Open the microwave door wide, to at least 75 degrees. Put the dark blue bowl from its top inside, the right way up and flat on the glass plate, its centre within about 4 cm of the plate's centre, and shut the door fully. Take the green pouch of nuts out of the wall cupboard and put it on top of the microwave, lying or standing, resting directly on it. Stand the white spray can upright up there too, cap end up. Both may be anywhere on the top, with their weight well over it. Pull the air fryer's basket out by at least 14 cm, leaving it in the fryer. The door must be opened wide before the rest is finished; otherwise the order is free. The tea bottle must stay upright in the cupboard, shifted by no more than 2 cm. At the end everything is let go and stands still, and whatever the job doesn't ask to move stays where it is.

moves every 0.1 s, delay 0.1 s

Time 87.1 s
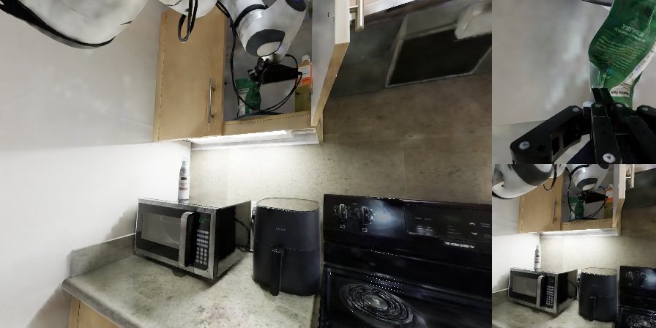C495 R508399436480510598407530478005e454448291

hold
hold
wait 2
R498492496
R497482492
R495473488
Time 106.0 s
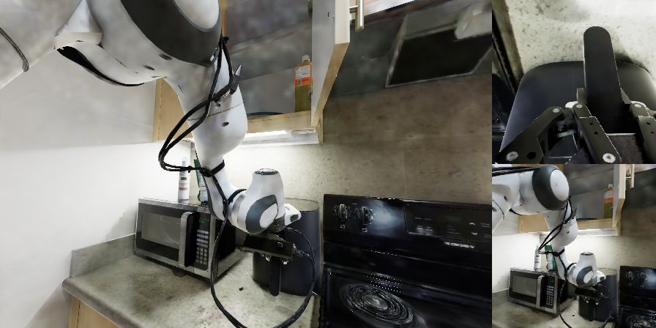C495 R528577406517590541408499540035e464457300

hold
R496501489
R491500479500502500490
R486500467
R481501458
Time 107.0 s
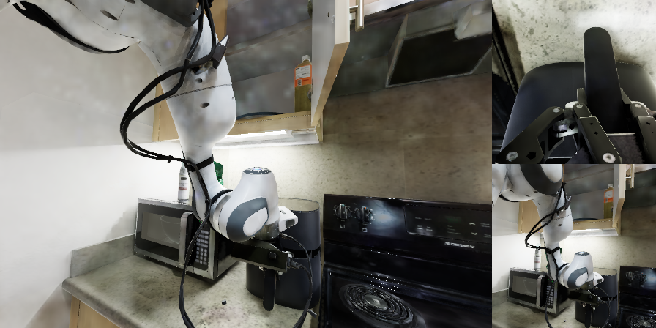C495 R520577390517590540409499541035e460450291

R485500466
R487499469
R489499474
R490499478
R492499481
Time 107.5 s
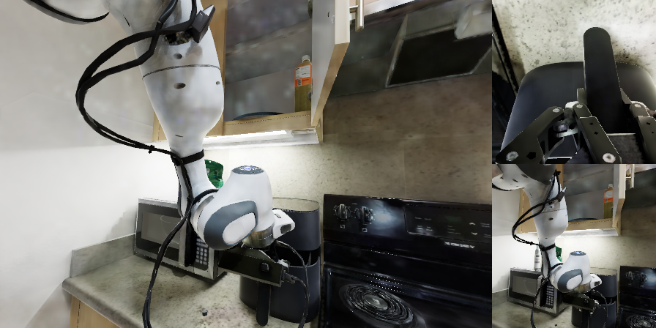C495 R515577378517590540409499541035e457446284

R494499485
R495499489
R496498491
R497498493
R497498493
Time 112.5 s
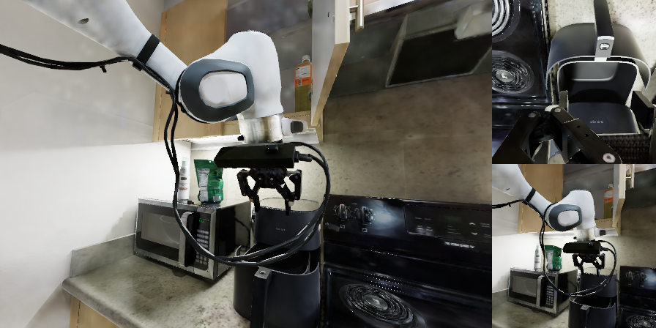C495 R515523356518590540409500541070e406442265

hold
hold
hold
hold
hold
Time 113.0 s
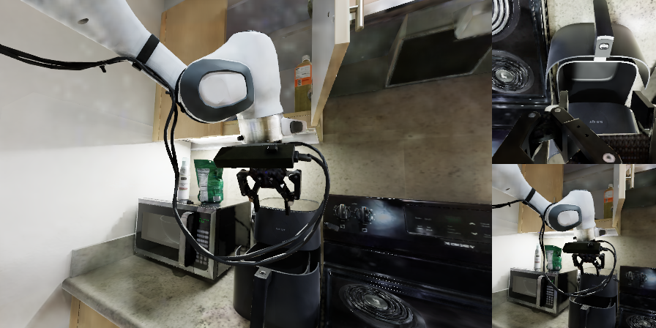C495 R515523356518590540409500541070e406442265

hold
hold
hold
hold
hold
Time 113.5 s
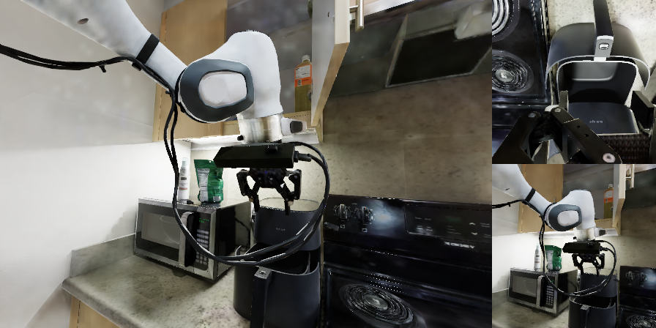C495 R515523356518590540409500541070e406442265

done
